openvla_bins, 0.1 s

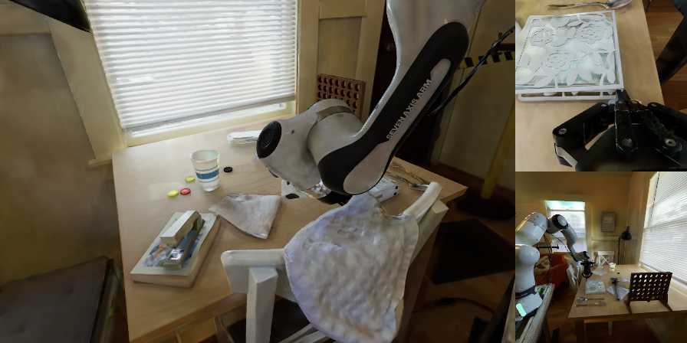R 244 90 690, 66 43 62, 46 42 -78, 2. Camera 441, -6 -88 -47

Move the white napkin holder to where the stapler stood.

128 128 128 128 128 128 54
